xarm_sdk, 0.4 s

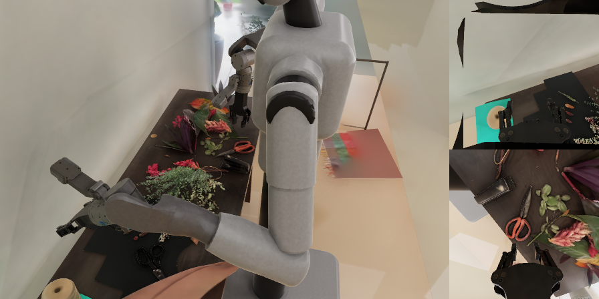R 193 -317 123, 3 8 -100, 88 -47 -1, 35. L 461 322 231, 77 -22 -60, -27 -96 1, 72. Camera -2 744 848, 18 -76 -62, -97 -23 0
right.set_servo_cartesian([193.1, -317.1, 123.1, -179.7, -4.7, 62.2])
right.set_gripper_position(414)
left.set_servo_cartesian([461.3, 322.3, 230.5, 179.1, -52.9, -14.7])
left.set_gripper_position(850)

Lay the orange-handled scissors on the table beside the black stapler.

finish()
